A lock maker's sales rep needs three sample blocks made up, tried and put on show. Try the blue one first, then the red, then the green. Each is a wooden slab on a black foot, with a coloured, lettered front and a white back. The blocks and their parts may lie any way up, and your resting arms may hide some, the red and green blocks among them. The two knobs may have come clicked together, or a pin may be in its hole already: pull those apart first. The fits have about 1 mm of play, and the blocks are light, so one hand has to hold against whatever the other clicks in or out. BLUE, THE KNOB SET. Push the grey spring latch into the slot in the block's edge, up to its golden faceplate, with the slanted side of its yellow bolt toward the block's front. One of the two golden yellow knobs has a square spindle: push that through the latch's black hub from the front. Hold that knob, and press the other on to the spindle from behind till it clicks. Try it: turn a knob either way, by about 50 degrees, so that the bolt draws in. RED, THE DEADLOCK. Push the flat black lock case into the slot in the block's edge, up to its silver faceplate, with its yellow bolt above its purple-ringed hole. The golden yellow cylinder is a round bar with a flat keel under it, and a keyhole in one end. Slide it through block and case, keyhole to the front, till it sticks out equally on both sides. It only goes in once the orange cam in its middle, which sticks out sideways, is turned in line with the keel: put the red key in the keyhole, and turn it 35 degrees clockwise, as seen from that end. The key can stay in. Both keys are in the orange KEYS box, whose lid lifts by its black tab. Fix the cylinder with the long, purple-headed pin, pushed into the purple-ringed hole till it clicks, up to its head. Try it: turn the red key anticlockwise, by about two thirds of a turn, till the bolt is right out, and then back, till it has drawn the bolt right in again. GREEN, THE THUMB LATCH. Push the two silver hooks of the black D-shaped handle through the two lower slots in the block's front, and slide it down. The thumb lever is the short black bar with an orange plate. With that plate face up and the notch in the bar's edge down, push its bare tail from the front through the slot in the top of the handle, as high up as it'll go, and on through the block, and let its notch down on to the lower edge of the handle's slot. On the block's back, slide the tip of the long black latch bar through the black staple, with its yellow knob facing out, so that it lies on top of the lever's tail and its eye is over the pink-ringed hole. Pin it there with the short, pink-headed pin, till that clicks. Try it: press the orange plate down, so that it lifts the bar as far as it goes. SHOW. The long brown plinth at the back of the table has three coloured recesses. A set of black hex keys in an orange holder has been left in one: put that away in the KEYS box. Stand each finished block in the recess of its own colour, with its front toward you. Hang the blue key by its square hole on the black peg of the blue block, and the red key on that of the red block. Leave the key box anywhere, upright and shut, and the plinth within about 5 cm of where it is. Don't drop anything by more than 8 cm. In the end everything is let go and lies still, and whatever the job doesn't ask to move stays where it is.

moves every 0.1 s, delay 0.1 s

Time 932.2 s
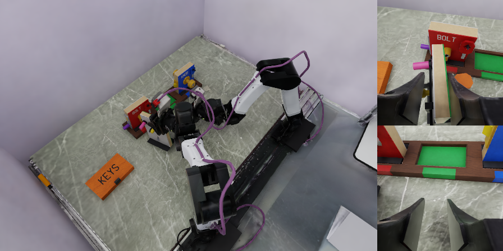C557 R493720412420523555558508581036 L464691381420525555556498583036

L502509498496501499500
L502509497496501499500
L502509497497500499500
L501508497497500499500
L501509497497500499500
L502510496496500499500
L502511496496500499500
L502512495495501499500
L502512495495500499500
L502512495495500499500
L502512495495500499500
L502512495495500499500
L502512495495500499500
L502512495495500499500
L502512495495500499500
L502512495495500499500
L502512495495500499500
L502512495495500499500
L502512495495500499500
L502512495495500499500
L502512495495500499500
L502512495495500499464
L502512495495500499464
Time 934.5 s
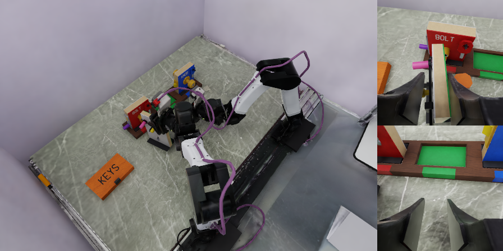C557 R494720412420524555558508581036 L464691381421525556557497582032

L502512495495500499472
L502512495495500499472
L502512495495500499472
L502512495495500499490
L502512495495500499490
L502512495495500499490
L502512495495500499490
L502512495495500499490
L502512495495500499490
L502512495495500499490
L502512495495500499490
L502512495495500499490
L502512495495500499490
L502512495495500499490
L502512495495500499490
L502512495495500499490
L502512495495500499516
L502512495495500499516
L502512495495500499516
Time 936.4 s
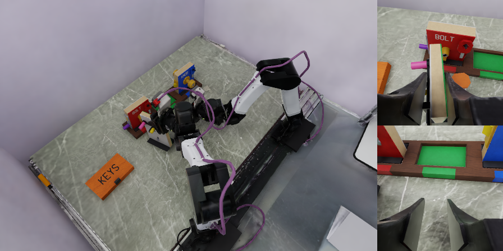C557 R494720412420524555558508581036 L464691381421525556557498582035

L502512495495500499500
L501512495495500499500
L501512495496500499500
L501512495496500499500
L508508491496500499500
L513504488495500499500
L516502486495500499500
L514501486496499499500
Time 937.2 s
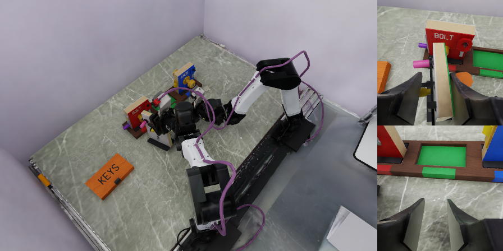C557 R494720412420524555558508581036 L465691381422527556558499581044

L515496482
L517488480501497500500
L513475487508496501500
L507471490511495502500
L500474494512494502500
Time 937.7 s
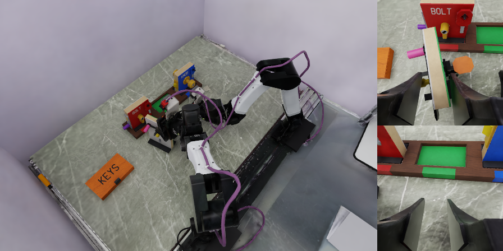C557 R494720412420524555558508581036 L473696376426537556563508578044

L496475497512493503500
L496475497512493503500
L496475497512493503500
L496476499512494503500
L496478501511495502500
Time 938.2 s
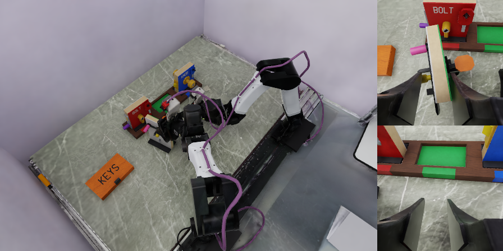C557 R494720412420524555558508581036 L473694374424536555561507579044

L496482502509497502500
L497489503506498501500
L499494504503500501500
L500498503
L501500502
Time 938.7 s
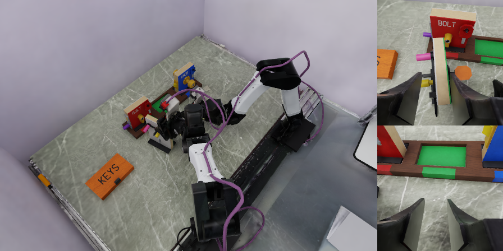C557 R494720412420524555558508581036 L472689374421529554557501582044

L501502502
L501502501
L501502501
L501502501
L501502501
L501502501
L501502501
L501502501
L500502501
hold
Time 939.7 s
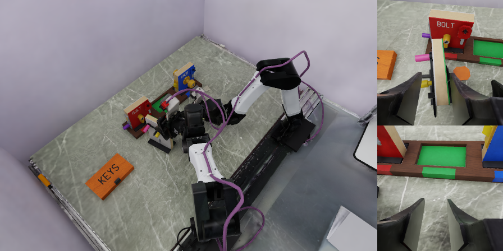C557 R494720412420524555558508581036 L472689375422529555558501582044

hold
hold
hold
L496500501500498499500
L493499503500496499500
L487496508500493498494
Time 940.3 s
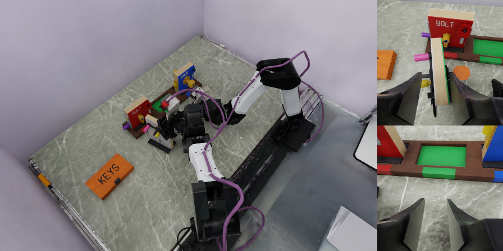C557 R494720412420524555558508581036 L472690375422530555558502581044

L482491514501490497494
L476491515502489497495
L475495512503490498500
L478500506502492498500
L482501504502494499500
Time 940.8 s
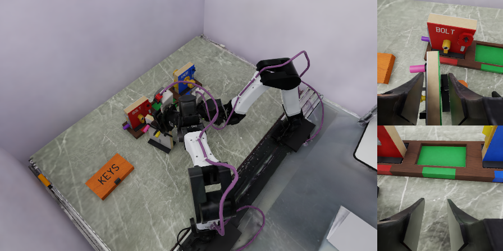C557 R494720412420524555558508581036 L466691380420534549553503585039

L485498505504495499500
L488496506505497500500
L489495508505497500500
L491492509506498500500
L491492509506498500500
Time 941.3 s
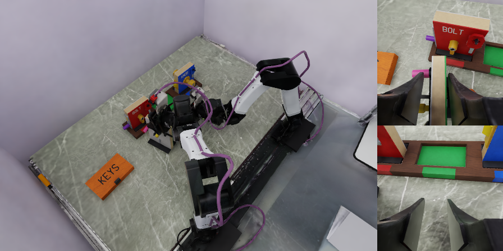C557 R494720412420524555558508581036 L462694380418536545550505587039

L490493509506499500500
L490493508506499500500
L492494507505499500500
L494494506504499501500
L495494505504499501500
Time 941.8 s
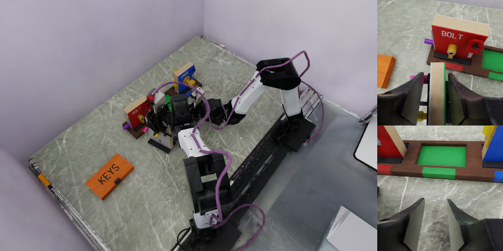C557 R494720412420524555558508581036 L461694382418535546550502587039

L496494504503499501500
L496494503503499500500
L496494503
L496494503
L497494503
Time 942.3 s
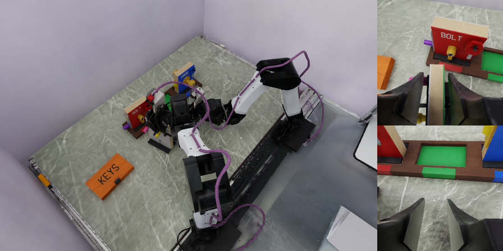C557 R494720412420524555558508581036 L460694382418534546549502587039

L499495502
L500496502
L500497501
L500498501
L500498501
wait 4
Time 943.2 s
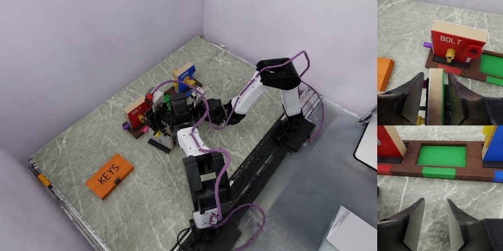C557 R494720412420524555558508581036 L459693383418533546549500587039

L500499500500500500462
L500499500500500500462
L500499499500500500476
L500500499500500500481
L500500499500500500481
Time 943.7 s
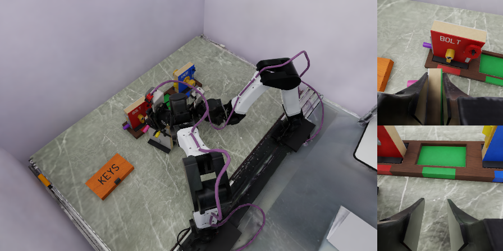C557 R494720412420524555558508581036 L459693383418533546549500587020

L500500499500500500481
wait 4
R502500497 L500496499
R504500494 L501493500
R511501491 L506482503500505500490
R517500489 L510470506500510500490
R522499485 L516461512500517501490
R524496482 L520453517502523502490
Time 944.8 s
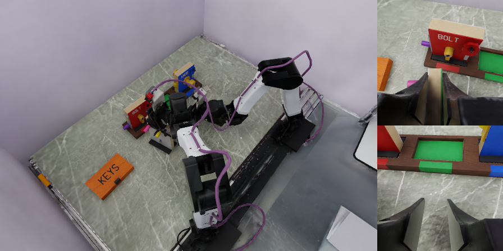C557 R498721411420525555558505582036 L461693384421537549553501585020

R523495484499501503500 L522453523504526503490
R521494486498501504500 L523457527505529503490
R514494489498502505500 L523464528505530504490
R510495492498502505500 L524468528504531504490
R504496494498502505500 L525467529505531505490
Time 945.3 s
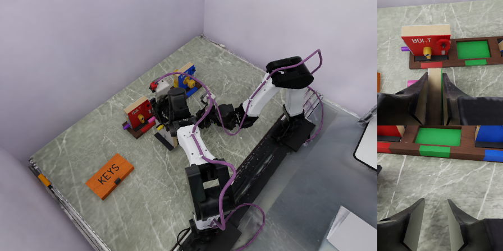C557 R506721406420526554556504582036 L468687391439540569575501566020

R502496496498502504500 L526463531507532505490
R500495497498502504500 L526461532508532505490
R499495497498501504500 L525464532508532505490
R499496497498501504500 L525469531507533505490
R499497496498501503500 L526476530506533505490
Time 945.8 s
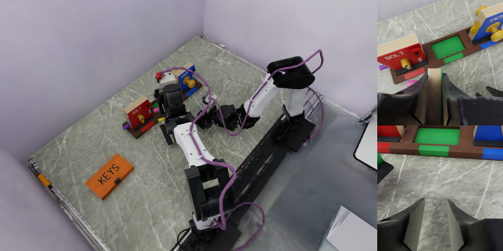C557 R507721405420525554557505582036 L476682399465539585593500538020

R499497497499501503500 L527481528505534505490
R499498498 L528482527505534505490
L528480526506534505490
L528477526507534505490
L529477525508535505490
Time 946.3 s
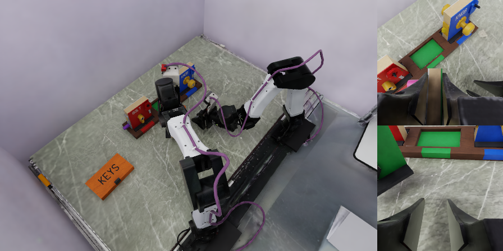C557 R507719404420523555558508581036 L484681407497540592600500504020

R501503500 L529478524508535505490
R501503500 L528481523508535505490
R501503500 L527483522507535505490
R501503500 L525484521508535505490
R501503500 L523485521508535505490
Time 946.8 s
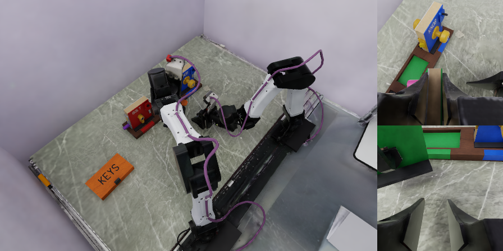C557 R507719404420523555558508581036 L491679416528538588595502469020

R501503500 L520487520508534505490
R500503500 L517488519508532505490
R500502500 L509491518507527504490
R500502500 L502493517507522504490
R500502500 L494493516507517502490
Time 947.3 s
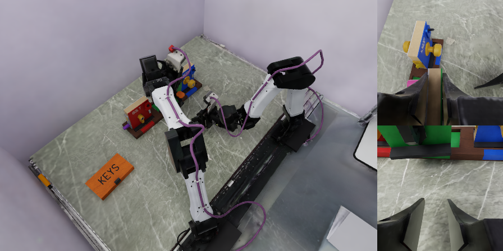C557 R507719404420523555558508581036 L493678427552536578581508442020

L489494515507513501490
R500502500 L487493513508510499490
L488492510508508498490
L495490506507508498490
R500502500 L499489506507508498490
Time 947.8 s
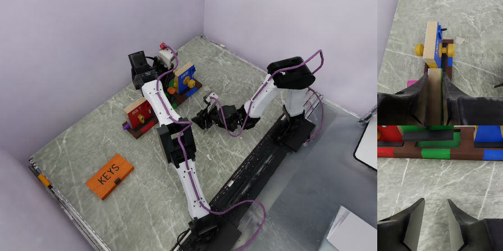C557 R507719404420523555558508581036 L485680434556534576578511438020

L501489506507508499490
L503490505507508499490
L505491503506507499490
L505493501506507499490
L506493500506506499490
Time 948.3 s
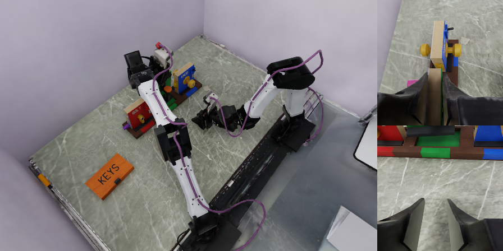C557 R507720404420523555558508581036 L481682436556533576577512437020

L506494501506507499490
L506495502506506499490
L507497501506507499490
L507497501506506499490
L507496501506506499490
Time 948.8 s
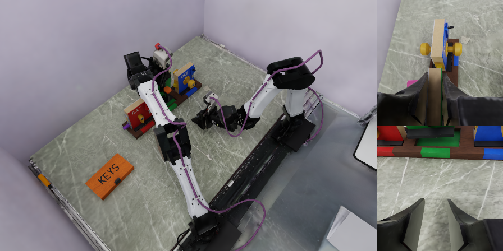C557 R507720404420523555558508581036 L481683437557533576577512437020

L507496500506506499490
L507491500506506499490
L507489500506506500490
L507489499506506499490
L508489499506506500490
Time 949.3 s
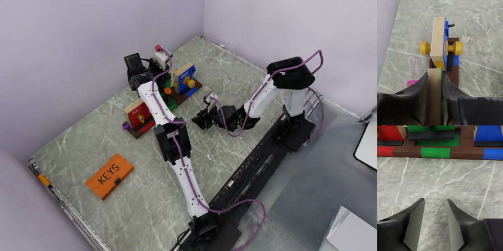C557 R507720404420523555558508581036 L481685437557532575577511437020

L507489500506506500490
L506491500505504500490
L504494499503503500490
L502496499
L501496499
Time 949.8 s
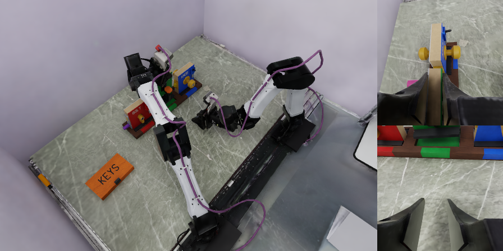C557 R507720404420523555558508581036 L483683437561528574574514434020

L500496499
L500497499
L500497499
L500497499
L500497499
L500497499
L500497499
L500497499
L500497499
L500497500
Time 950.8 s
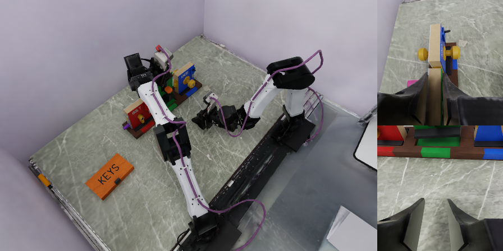C557 R507720404420523555558508581036 L483683437561528574573514433020

L500497500
L499496500
L499496500
L499496500
L499496501
L499496501
L501497501
L502498501
L504501500
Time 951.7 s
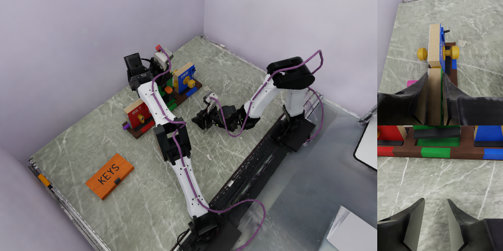C557 R507720404420523555558508581036 L483683437561528574573514433020

L505503500
L505506500
L503509501
L503511502
L504513503499500501490
L504512503
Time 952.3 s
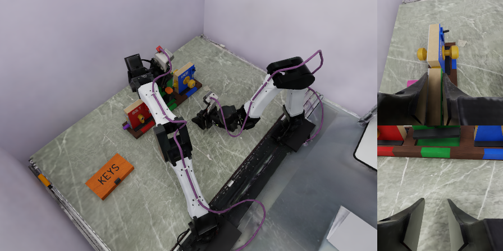C557 R507720404420523555558508581036 L483683436561528574573515434020

L505511503
L505511503
L505512503
L505512503
L505512503
L505512503
L505511503
L504510502
L503505502
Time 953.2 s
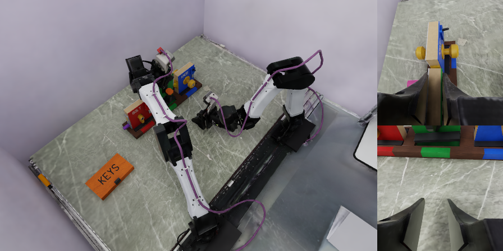C557 R507720404420523555558508581036 L484685436561529574573514434020

L500503501
L498501501
L498501500
hold
hold
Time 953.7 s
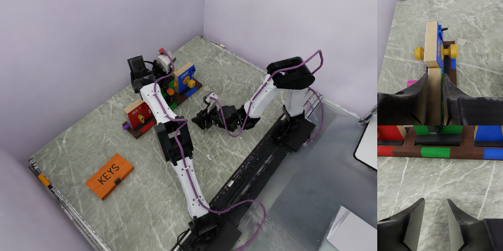C557 R507720404420523555558508581036 L485686437561529574573515433020

L497501499
L495501498499499500490
L495502497
L495503496
L496504495
L496504495
L498502496
L501501497
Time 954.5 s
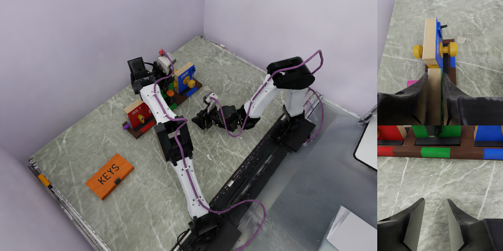C557 R507720404420523555558508581036 L485688436561530573573515433020

L502499498499500501490
L502501499
L501501500
L501502500497500501490
L501503501497499502490
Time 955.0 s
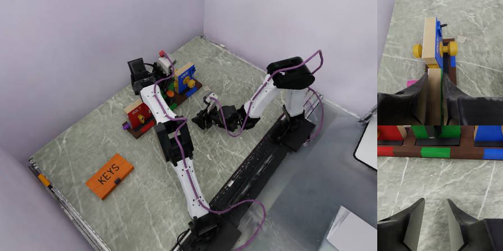C557 R507720404420523555558508581036 L485688436561530573573515433020

L501504501496499502490
L502506502497499501490
L502505501497500501490
L500506501497500500490
L500506501
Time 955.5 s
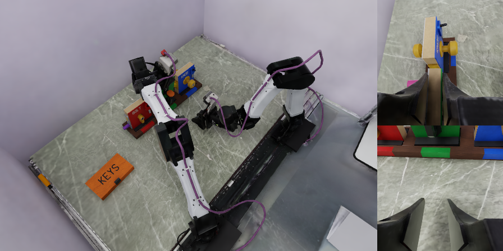C557 R507720404420523555558508581036 L485688436560532573573517433020

L500506501
L500507502
L500509502
L500510502
L500512501497500499490
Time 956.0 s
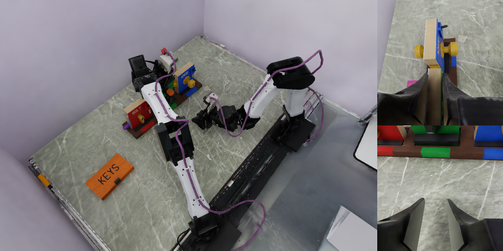C557 R507720404420523555558508581036 L485686436559533574573517434020

L501511500
L501507499
L499504499
L499502499
hold
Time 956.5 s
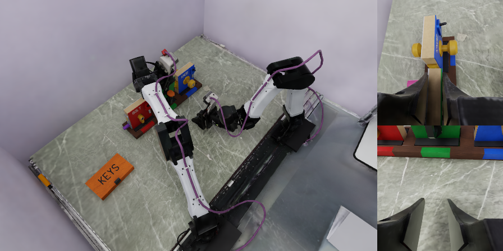C557 R507720404420523555558508581036 L486689437560534573573516433020

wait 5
L501501499
hold
L502501499
L502501498
L499501499499499498490
L497501499
L496500500498499497490
L497500501497500497490
L497500501497500497490
L497500501497500497490
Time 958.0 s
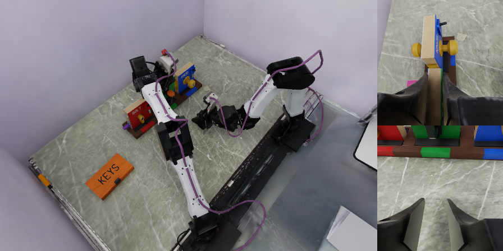C557 R507720404420523555558508581036 L485689437560534572573515433020

L498500499498500497490
L498500499499500497490
L498500498
L499500498
L499500498
L499500498
hold
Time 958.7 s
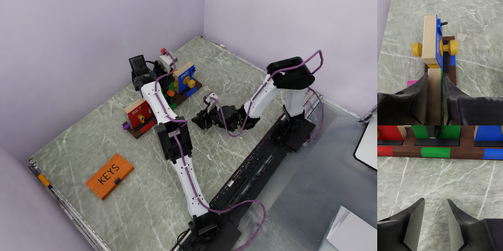C557 R507720404420523555558508581036 L485689438560534572573513433020

hold
hold
L502502499
L502502499
L502502499
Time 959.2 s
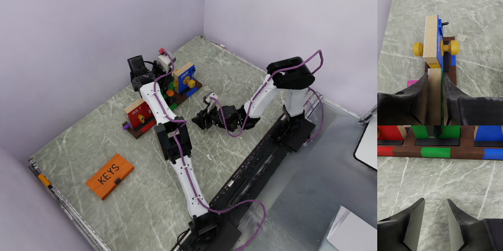C557 R507720404420523555558508581036 L484689437561533572573512433020

L502502499
L502501499
L503502499
L504502499
L506502498499502500490
L508502498
L508502497
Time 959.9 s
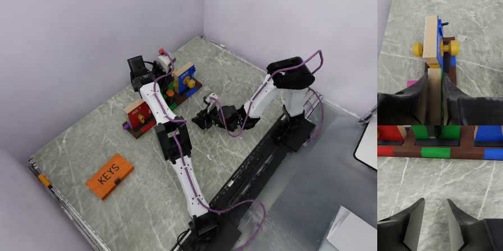C557 R507720404420523555558508581036 L484689437561533572573512433020

L508502497498502501490
L506502497
L506502497
L506501497
L505502497
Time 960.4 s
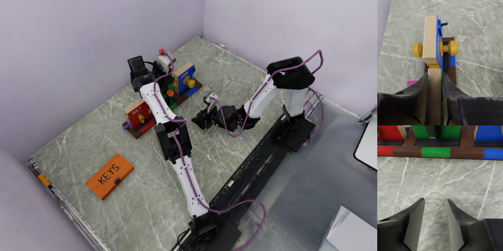C557 R507720404420523555558508581036 L485689437561532572573512433020

L505501497
L504501498
L503500499
L502500499
hold
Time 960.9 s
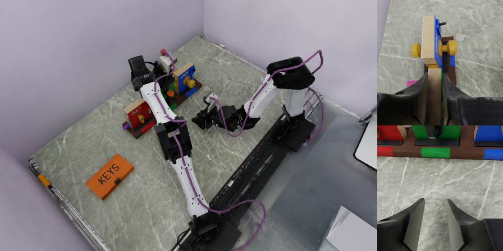C557 R507720404420523555558508581036 L485689437562533571571514431020

hold
hold
L501500500499499498540
L501500500499500498540
L501499500499500499540
